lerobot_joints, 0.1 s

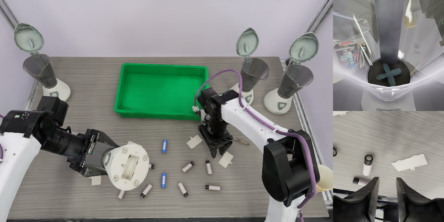R joints 23 115 87 -68 -1 1, 290 -178 54, -10 -2 -99, 37 -93 -2, 27. L joints -5 79 74 -83 46 -70, 201 143 245, -5 -72 -69, 91 -32 27, 62. Camera -3 7 850, 50 -1 -86, -1 -100 1
{"right_j1.pos": 23.1, "right_j2.pos": 114.8, "right_j3.pos": 87.2, "right_j4.pos": -68.3, "right_j5.pos": -0.8, "right_j6.pos": 1.3, "right_grip.pos": 30, "left_j1.pos": -4.6, "left_j2.pos": 79.4, "left_j3.pos": 74.2, "left_j4.pos": -83.4, "left_j5.pos": 46.0, "left_j6.pos": -69.5, "left_grip.pos": 69}

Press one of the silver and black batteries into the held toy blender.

{"right_j1.pos": 25.1, "right_j2.pos": 112.3, "right_j3.pos": 88.8, "right_j4.pos": -70.3, "right_j5.pos": -0.8, "right_j6.pos": 11.8, "right_grip.pos": 31, "left_j1.pos": -4.6, "left_j2.pos": 79.4, "left_j3.pos": 74.2, "left_j4.pos": -83.4, "left_j5.pos": 45.9, "left_j6.pos": -69.5, "left_grip.pos": 23}
